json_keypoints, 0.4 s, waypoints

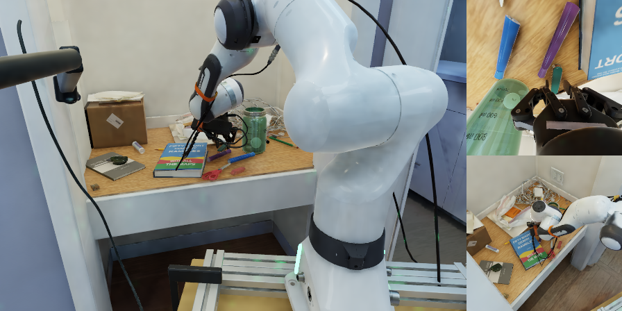R 717 304 18, 33 -9 -94, 24 97 0, 42. Camera -465 144 482, 92 9 -39, 10 -99 0
{"arm": {"points": [677.2, 314.1, 130.9, 709.3, 273.5, 18.3, 724.5, 333.7, 18.0]}}

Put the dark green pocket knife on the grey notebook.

{"arm": {"points": [676.4, 315.2, 129.1, 710.0, 276.4, 16.8, 724.2, 332.7, 16.6]}}
